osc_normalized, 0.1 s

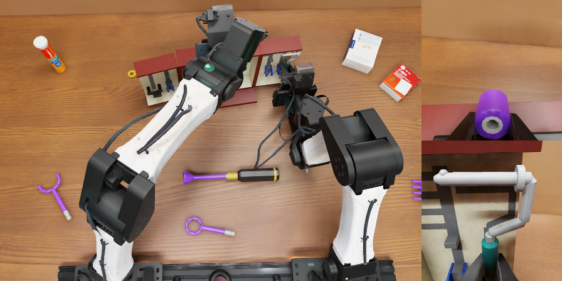R 502 -171 100, 99 12 -8, 12 -99 -2, 10. L 494 11 229, 78 7 -62, 9 -100 0, 26. Camera 31 36 919, 32 -1 -95, -3 -100 0

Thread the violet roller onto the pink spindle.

[-0.001, 0.000, 0.005, 0.000, 0.000, 0.000, 1.00, 0.000, 0.000, 0.000, 0.000, 0.000, 0.000, 1.00]
